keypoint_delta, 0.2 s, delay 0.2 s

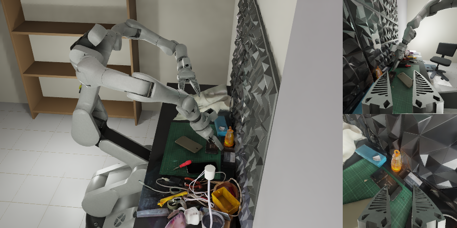R 229 1180 1448, 47 86 22, 57 -10 -82, 81. L 106 1026 1685, 14 35 -93, -99 0 -15, 85. Camera 1244, 0 56 83, 100 0 0

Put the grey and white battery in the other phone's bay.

R510508502542493483488499466 L500500500496500499505500501
